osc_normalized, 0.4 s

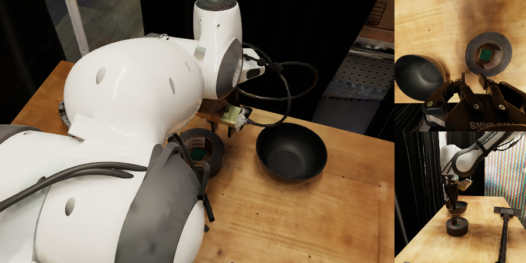R 611 23 103, 0 -9 -100, 7 99 -9, 34. Camera 62 -139 834, 56 23 -79, 38 -92 0

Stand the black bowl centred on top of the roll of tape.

[0.077, -0.200, 0.031, -0.070, 0.005, 0.006, 0.14]
